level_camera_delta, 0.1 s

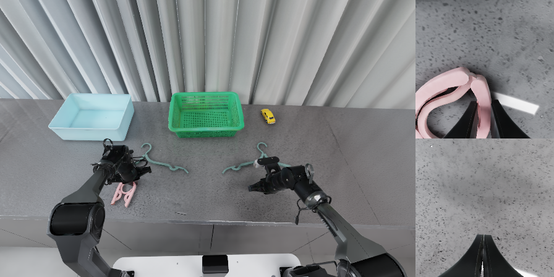R 221 724 339, -16 95 27, 97 10 23, 0. L -292 775 387, 0 100 1, 94 0 35, 11. Camera 788, 1 78 63, 100 -2 0

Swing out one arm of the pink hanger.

R500500500 L499496495497499500489
